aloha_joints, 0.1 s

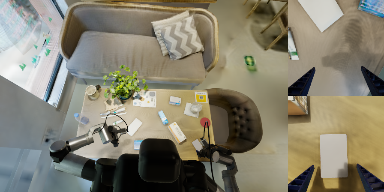R joints 35 -52 -12 -108 -72 50 -135, 170 -435 33, 35 21 -91, 51 -86 0, 86. L joints -29 80 -54 -130 59 62 99, 229 250 92, 5 -16 -99, -95 -33 0, 94. Camera 69 32 1355, 38 1 -92, 3 -100 0
[-0.508, 1.400, -0.945, -2.273, 1.030, 1.079, 1.729, 0.91, 0.619, -0.907, -0.209, -1.883, -1.252, 0.881, -2.365, 0.83]

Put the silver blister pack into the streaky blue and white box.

[-0.508, 1.400, -0.944, -2.273, 1.030, 1.079, 1.729, 0.91, 0.625, -0.904, -0.205, -1.871, -1.257, 0.877, -2.379, 0.82]
